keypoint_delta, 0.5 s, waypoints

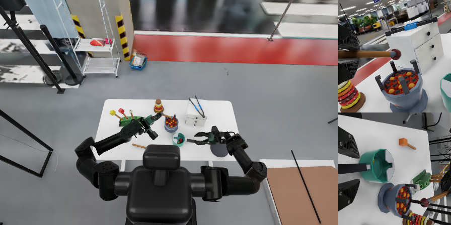R 224 1241 584, -84 51 20, 24 3 97, 41. L -28 1134 736, 61 40 69, -49 87 -7, 14. Camera 1339, 2 83 55, 100 -2 0

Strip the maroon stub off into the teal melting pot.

R506502506512517479503513490 L509510509494500502487529496
